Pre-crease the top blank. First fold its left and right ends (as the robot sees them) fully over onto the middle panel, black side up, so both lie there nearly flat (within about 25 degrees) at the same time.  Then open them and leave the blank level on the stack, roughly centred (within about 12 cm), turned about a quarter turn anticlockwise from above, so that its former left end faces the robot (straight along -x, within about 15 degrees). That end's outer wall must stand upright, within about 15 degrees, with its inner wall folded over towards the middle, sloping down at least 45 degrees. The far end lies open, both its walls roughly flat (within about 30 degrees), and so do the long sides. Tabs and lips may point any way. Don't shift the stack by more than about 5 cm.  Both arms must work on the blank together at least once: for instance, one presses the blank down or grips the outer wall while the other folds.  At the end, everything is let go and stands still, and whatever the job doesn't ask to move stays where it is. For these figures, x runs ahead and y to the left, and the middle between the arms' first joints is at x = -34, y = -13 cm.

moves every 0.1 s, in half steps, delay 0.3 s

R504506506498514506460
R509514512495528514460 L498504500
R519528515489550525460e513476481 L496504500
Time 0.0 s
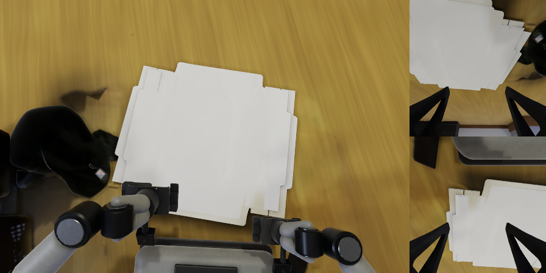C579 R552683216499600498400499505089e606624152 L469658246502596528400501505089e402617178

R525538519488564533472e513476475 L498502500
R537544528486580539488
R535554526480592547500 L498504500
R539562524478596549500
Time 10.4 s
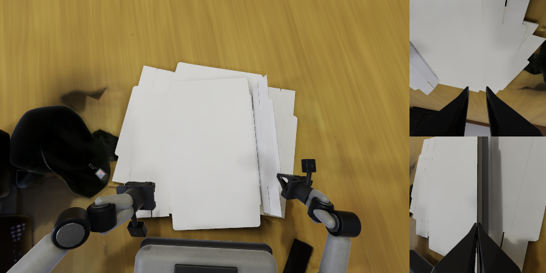C579 R563702256459576550589544506002e572663154 L457679248519592534402520500027e396609167

R414554492501498482498 L436608493505494474500
R427580486495500484497 L440606495505494474500
R445602479491504484497 L446604495507496472500
R475616475491506482497 L450594497507496474500
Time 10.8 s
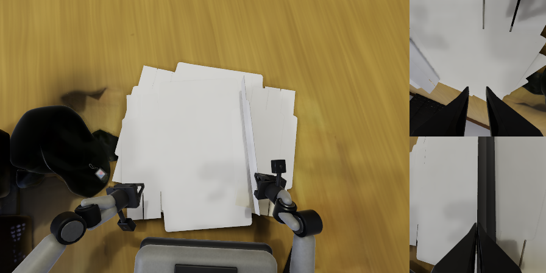C579 R543705257467577555594533509003e562667153 L442701247532587538407536496027e395617162

R488624471489504483497e461512486 L458586496505498476500
R513608473489504485497e467510490 L478556501505500480500
R501574482494502496498 L488534507505502486500
R498526500 L505502512506506492500
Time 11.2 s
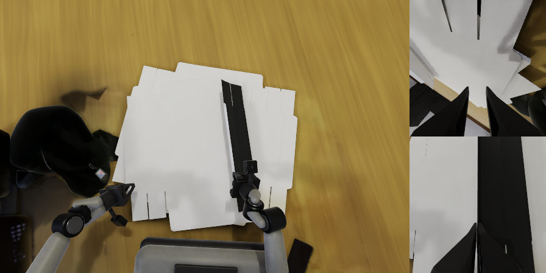C579 R531722256473580554596526509002e555669152 L429722246543579543414551493027e400632159

R500508502 L506494508504506498500
L512490503502506498500
L512490503502506498500
R502502504 L510490503502506498500
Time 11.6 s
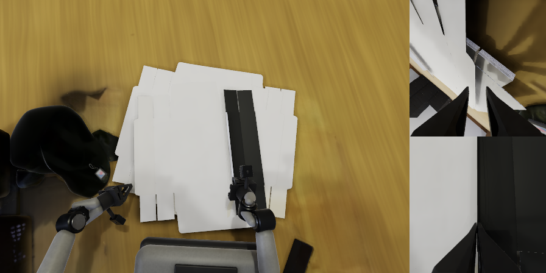C579 R531731253474582552596526507002e552670150 L426728246547576545417556491027e405639160

R502502504 L510490503502506500500
L510494499
L506500496
hold
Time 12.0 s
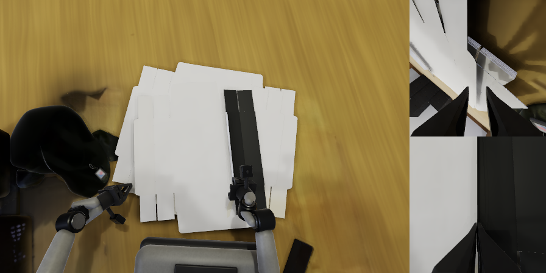C579 R531732253475582552597525507002e552670150 L427727247547575545418556493027e405639161

hold
hold
hold
L506506492
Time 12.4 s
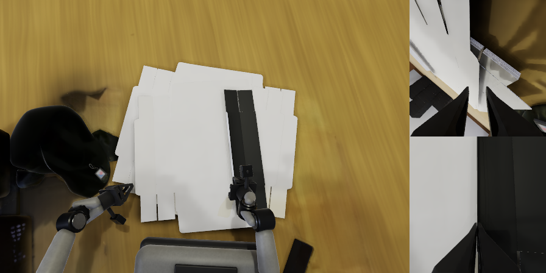C579 R531732253475582552597524507002e552670150 L427727247548576545417556494027e404638161

L513512481
L519522483
L519534485
L520532497
L516532499
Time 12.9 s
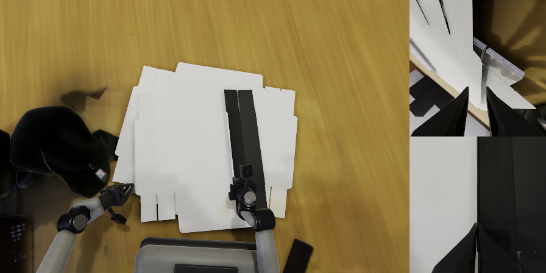C579 R531732254475582552597524507002e552670151 L430727246549575545418557495027e405639160

L514514503500498500500
L512498501
L510488499498498498500
L508482500500498496500
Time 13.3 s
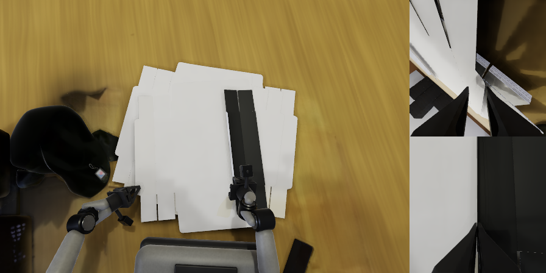C579 R531732254476582552597524507002e552670151 L434732245550574545418558495027e406642160

L500492496
L496502494
L492504498
L492502502
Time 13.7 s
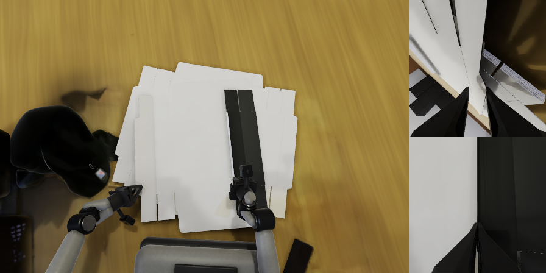C579 R531732254476582552597524507002e552670151 L437729245552573545420560495027e406641160

L492502502
L494500502
L496500502
hold
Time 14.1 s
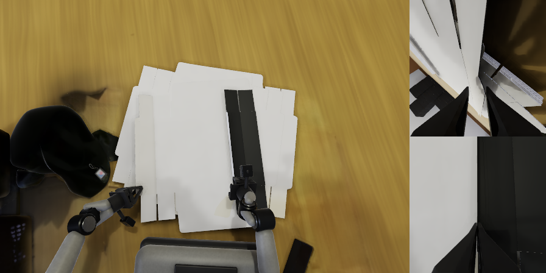C579 R531732254476582552597524507002e552670151 L436729244551573545420559495027e405641159

hold
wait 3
L500500500500500500473
L500500500500500500473
L500500500500500500487
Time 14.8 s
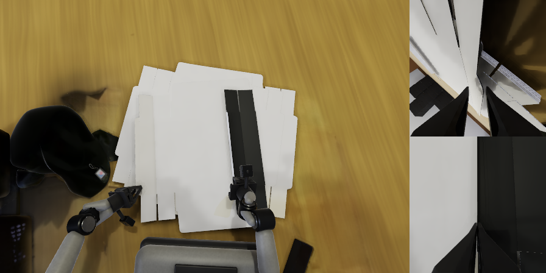C579 R531732254476582552597524507002e552670151 L436729245551574545419559494027e405641159

hold
L506480500498500502500
Re484504497 L512460501498500506500
Re484504497 L528434505501502512499
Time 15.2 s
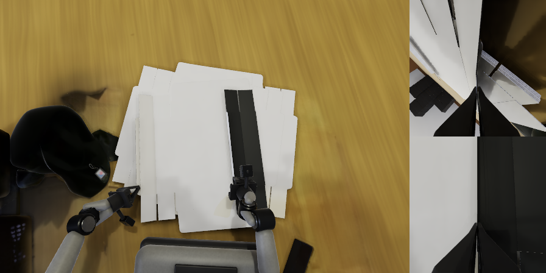C579 R531732254476582552597524507002e551670151 L436729245550574545419559494002e404639159

L534424502499502518499
L550422501499502520499
L556430503499502522499
L568442503497502524499e492480506
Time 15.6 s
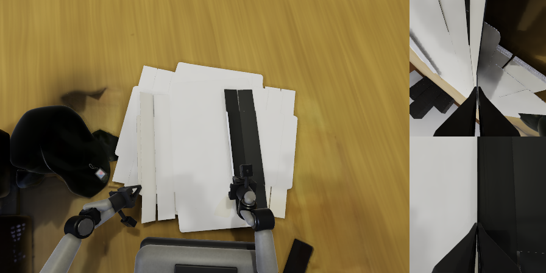C579 R531732254476582552597524507002e550671150 L442718246545577545415553494002e400633158

L578450504497502524499e505504510
L594460505499502522499
L600470507499502520499
L609484508499502518499
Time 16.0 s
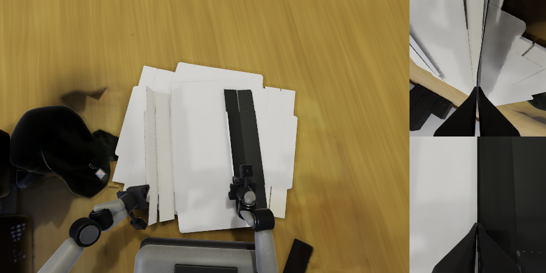C579 R531731254475582552597524507002e550671150 L454706246530585543407536493002e398628159

L609494508499502516499
L611508508501502514499
Re488502499 L605522509501502514499
Re488502499 L598538507499502512499
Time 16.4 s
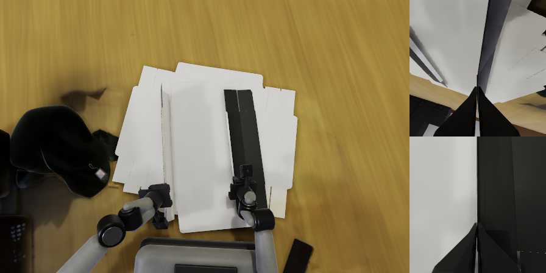C579 R532732254476582552597524507002e549671150 L472703247516589542403522492002e406638164

L597544509501502510499
L586560506501502510499
L580566504500502508499
L566574503498502506499
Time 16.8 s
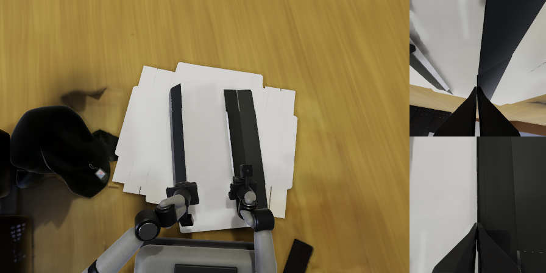C579 R532731254476582552597524507002e548671150 L490711249507591541401511492002e421651169

L554580501498502506499
L536566500
L524550501
L516524499
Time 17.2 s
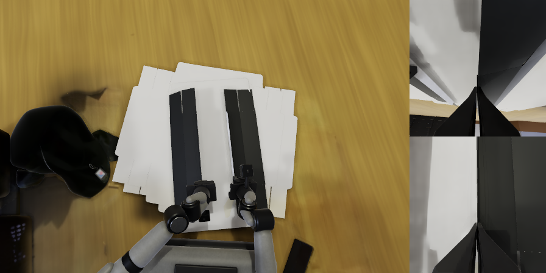C579 R531731254476582552597524507002e548671150 L501726250501591541400504492002e434657173

L512508497
L510500497
L510498499
L510498499
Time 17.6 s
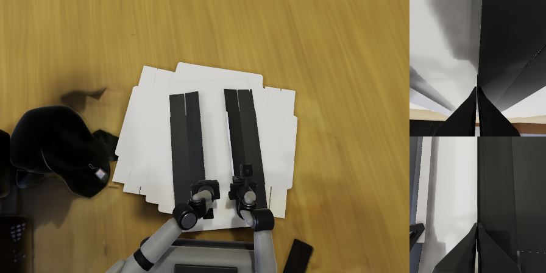C579 R531731254475582552597524507002e548671150 L503732250499592540400503492002e439659174

L510498497
L510500497
L508500498
L508498498
L508500498
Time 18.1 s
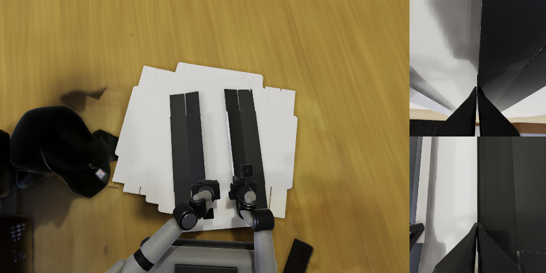C579 R532731254476582552597524507002e548671150 L503732250500591541400503492002e439659174

L506500498
L506498498
L504498498
hold
R506478500 L498482498500502496499
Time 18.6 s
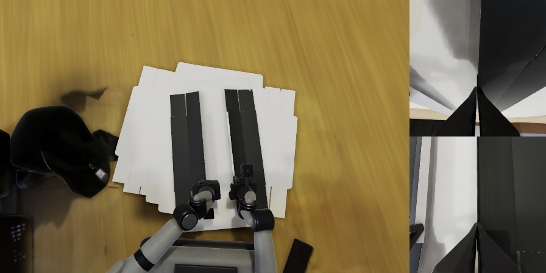C579 R532731254476582552597524507002e548671150 L503733250500591541400503492002e439659174

R510458497 L494464498502502494499
R520430499500500506498 L480438501501500488499
R526414497501500510498 L462426502501498486499
R538408500503498514498 L440424505501496486499
R546412504503498516498 L428428506501496488499
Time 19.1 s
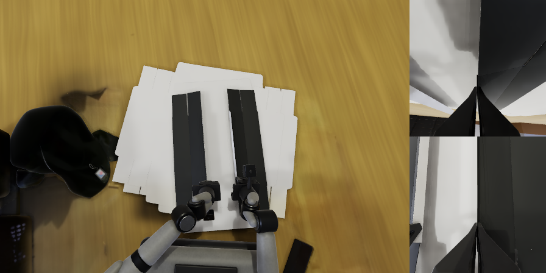C579 R535725252477583550597524506002e550671149 L504726249506591541401510494002e434657172

R566428507501498520498 L416436504503498486499
R575438510501498526498 L412440506505498484499
R585452510499498526498 L404454505503498484499
R587464512499498524498 L402462501501496484499
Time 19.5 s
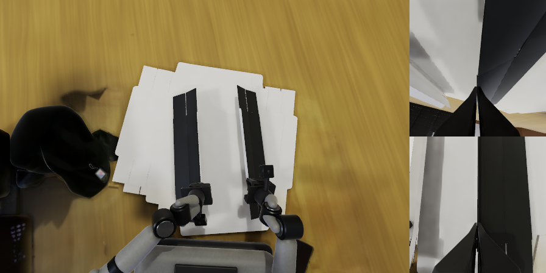C579 R545709252467580551593535505002e556670150 L496711248519589541403524494002e421652168

R595480511501498512498 L398472501503496484499
R601492509 L398480499503498484499
R601510509 L398494499503498484499
R599522509e574452506 L400500499501498484499
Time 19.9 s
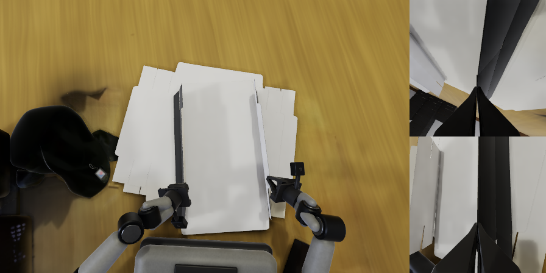C579 R564702254455574550587550505002e568665153 L480702247533584543408539494002e408641163

R592538507e563454511 L406510497501498488499
R590548507 L408516497502498492499
R570558506 L418520498502498494499
R562562505500498496498 L420522502500498496499
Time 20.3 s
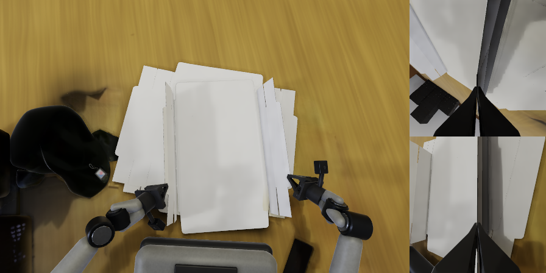C579 R583706255454573550586550506002e580657155 L464701246545578544415552495002e400632158

R550564505500498494498 L446514505500498508499
R542562508502500492498 L464504508501498520499
R530552506 L488494509500500540499
R518542507 L497488512499500554499
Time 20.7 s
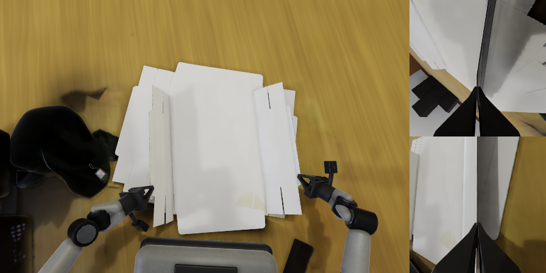C579 R595720256455574550587549506002e585652159 L453706245549575544418557494002e397628157

R510528509 L505482514499500558499
R508522508 L507482514499500558499
R504510508 L509484514499500556499
R502500506 L511484513499500556499
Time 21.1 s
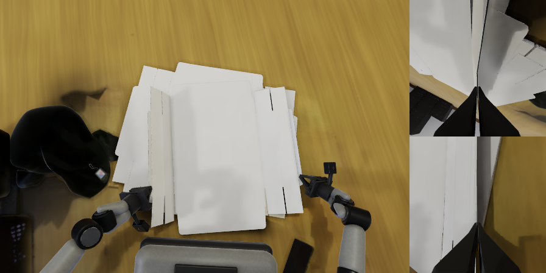C579 R600731256457575550588547506002e584650165 L454706245520589541403525493002e399629160

R502496506 L511488513501500556499
R500496506 L515490513501500554499e544536546
R500496506 L509494514500498544499e538524542
R500496506 L501496512500498534499
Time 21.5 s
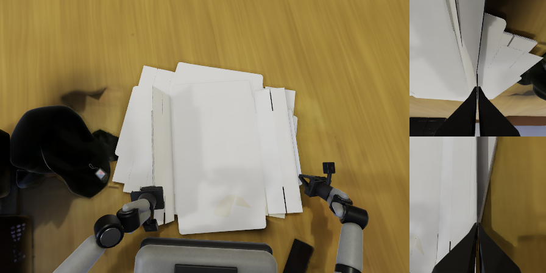C579 R600732256457575550588547506002e583650167 L457705245489591539401491494002e403634165

R500498504 L490498508501498520499
L486498507501498510499
L482500505500498506499
L482502503500498506499
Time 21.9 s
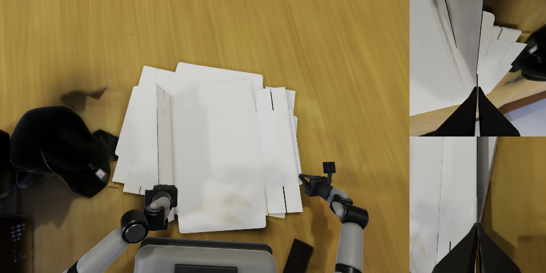C579 R600731256457575550588547506002e583650167 L461704246470587539405470494002e410638171

L482502503500498506499
L482502503500498506499
L484500503
L484500503
L488500503
L492500502
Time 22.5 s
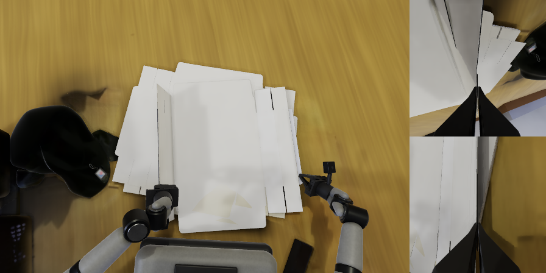C579 R600731257457575551588547506002e583650167 L460704246469587539405469494002e410639171

L494498502
L496498502
hold
hold
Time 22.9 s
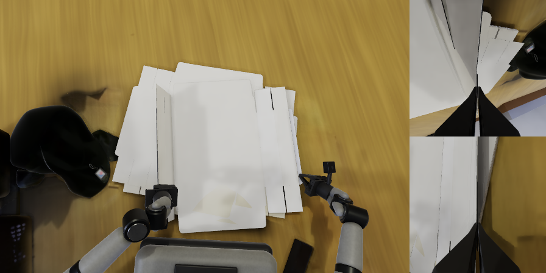C579 R600731257457575551588547506002e583650167 L459704246468587539405468494002e410639172

hold
L504500502499500516499
L510502501498500530499
L532502504498500540499
L542504506498502546499e563392639
L567506513500502538499
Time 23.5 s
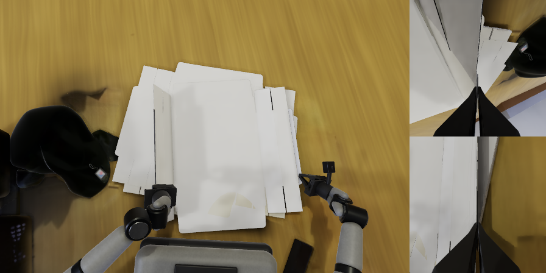C579 R600731257457575551588547507002e583650167 L457705246452580537413451493002e413638176

R500500500 L500500500500500500498
L500500500500500500497
L499520486496498504498
hold
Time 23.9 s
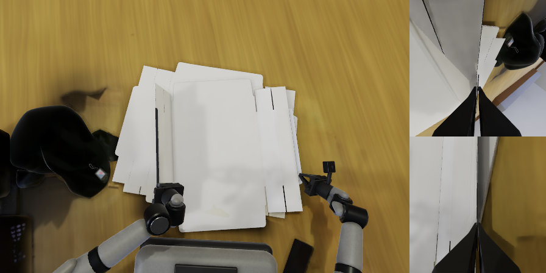C579 R600732257457575551588546506002e583650167 L458702248447576538416446493003e417636182

L494496498
L496496496
L498496498e496494500
L502496500
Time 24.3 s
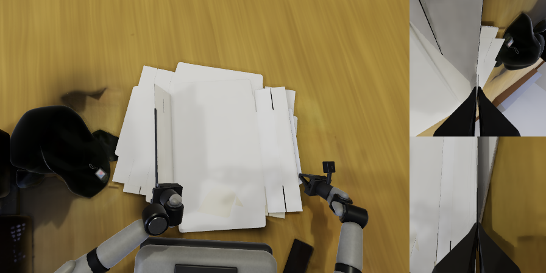C579 R600731257457575551588547506002e583650167 L458705247445575536418444493002e416637181

L504496500
L504494502e500492506
L486498499501500488498
L468504498501502476499
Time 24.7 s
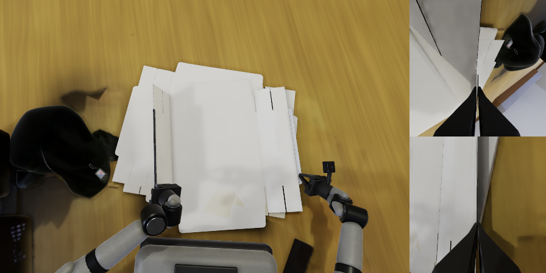C579 R600731257457575551588547506002e583649167 L457705246446576536417445493002e413635178

L444522495502500460499e434436463
L434534493503500450499e432428453
L428544494505500448499
L432550493505500448499
L444554493503498448499
